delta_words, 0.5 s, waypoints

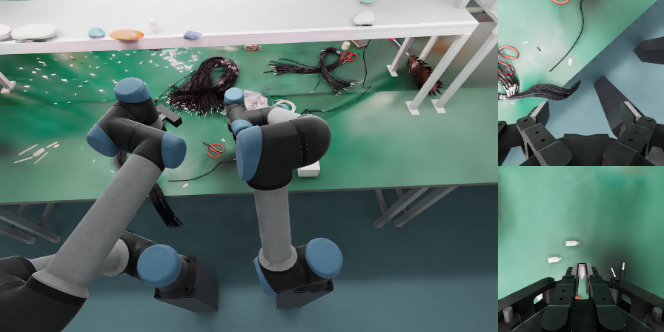R -65 987 754, 0 100 0, 15 0 -99, 8. L -288 729 501, 2 100 1, 77 -1 -64, 85. Camera 1049, -1 85 53, 100 1 0

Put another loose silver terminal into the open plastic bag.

R right 62 up 103 away 152 tipaway 21 ccw 5 close 8
